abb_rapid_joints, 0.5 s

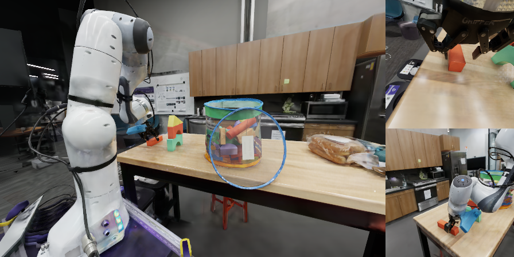R joints -17 14 52 -135 -67 147 73, 469 295 27, 43 -10 -90, 23 -95 21, 76. Camera -163 -468 308, 81 55 -21, 55 -83 -4
MoveAbsJ [-17.0,14.0,52.5,-135.4,-66.6,146.9,73.1], vmax, fine, tool0;
g_MoveTo 76.3;

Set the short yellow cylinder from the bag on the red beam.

MoveAbsJ [-21.9,2.6,58.3,-136.7,-46.5,147.7,58.3], vmax, fine, tool0;
g_MoveTo 79.0;
